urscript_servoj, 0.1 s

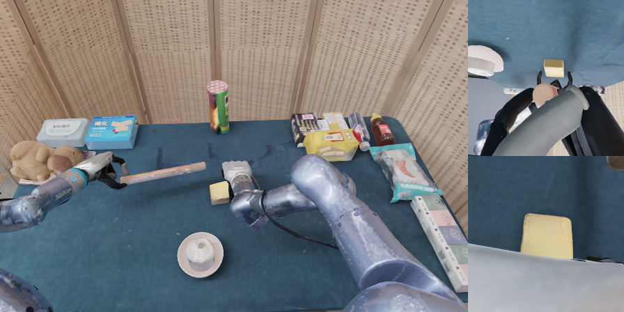R joints 85 -109 11 -58 9 49 -38, 502 -3 31, -12 44 -89, 96 27 0, 92, tips -34 80 129, -50 158 131, -43 84 83, -61 79 76, -73 80 61. L joints -39 -62 -16 -92 48 31 -6, 452 278 143, 3 -77 -64, 99 10 -7, 25, tips 14 97 114, 34 124 140, 29 76 82, 46 81 73, 59 83 56. Camera -68 -23 851, 65 0 -76, -1 -100 0
servoj([1.4855, -1.9046, 0.1998, -1.0158, 0.1594, 0.8517, -0.6601]) # right
rq_move(13) # right
set_thumb([-0.034, 0.080, 0.129]) # right
set_index([-0.050, 0.158, 0.131]) # right
set_middle([-0.043, 0.084, 0.083]) # right
set_ring([-0.061, 0.079, 0.076]) # right
set_little([-0.073, 0.080, 0.061]) # right
servoj([-0.6822, -1.0757, -0.2725, -1.6063, 0.8455, 0.5439, -0.1011]) # left
rq_move(190) # left
set_thumb([0.014, 0.097, 0.114]) # left
set_index([0.034, 0.124, 0.140]) # left
set_middle([0.029, 0.076, 0.082]) # left
set_ring([0.046, 0.081, 0.073]) # left
set_little([0.059, 0.083, 0.056]) # left

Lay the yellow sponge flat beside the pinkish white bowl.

servoj([1.4712, -1.9630, 0.1891, -0.9265, 0.1350, 0.8213, -0.6463]) # right
rq_move(0) # right
set_thumb([-0.033, 0.081, 0.129]) # right
set_index([-0.050, 0.157, 0.131]) # right
rq_move(255) # left
set_thumb([0.014, 0.097, 0.115]) # left
set_index([0.034, 0.125, 0.140]) # left
